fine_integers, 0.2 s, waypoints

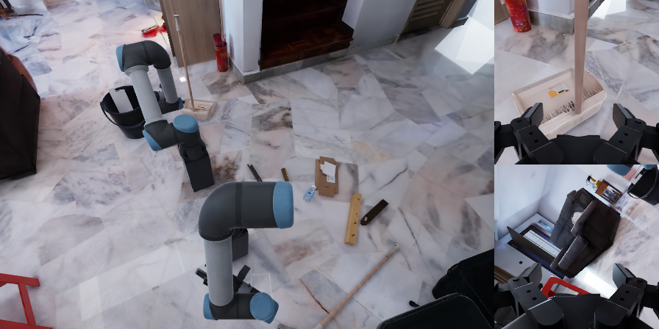R -167 -415 430, -56 82 9, 41 37 -83, 85. L 79 795 240, 78 25 -57, 34 -94 6, 85. Camera -139 -738 1451, 26 54 -80, 90 -44 0
-16651,-41492,42972,-12328,-8289,141,8468,7862,79493,23965,-26348,-5069,-14017,8473

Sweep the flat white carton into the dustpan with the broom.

done
